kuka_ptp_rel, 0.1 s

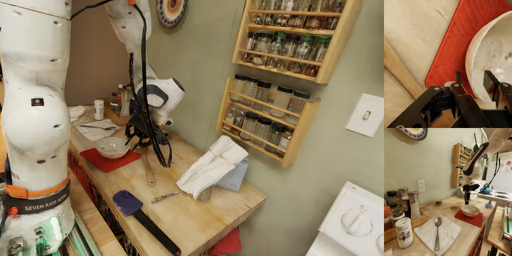R joints -9 3 25 -148 37 135 -55, 347 185 68, -29 38 -88, -56 68 47, 34. Camera -83 -518 522, 69 62 -37, 71 -68 19

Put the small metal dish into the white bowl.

PTP_REL {A1 0.37, A2 1.31, A3 0.17, A4 2.36, A5 -1.04, A6 1.78, A7 2.79}
GRIP(33.6)
